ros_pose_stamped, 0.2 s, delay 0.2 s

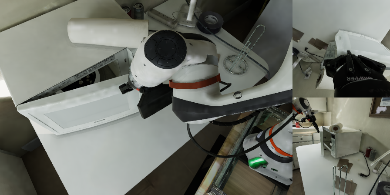R 511 186 302, 37 -13 -92, 34 94 1, 0. Camera 277 420 864, 28 -35 -89, -79 -61 0
pose: {position: {x: 0.5114, y: 0.1865, z: 0.3021}, orientation: {x: 0.172, y: 0.965, z: -0.031, w: 0.198}}
gripper: {position: 0.0000}

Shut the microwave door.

pose: {position: {x: 0.5653, y: 0.1474, z: 0.3009}, orientation: {x: 0.170, y: 0.963, z: -0.036, w: 0.207}}
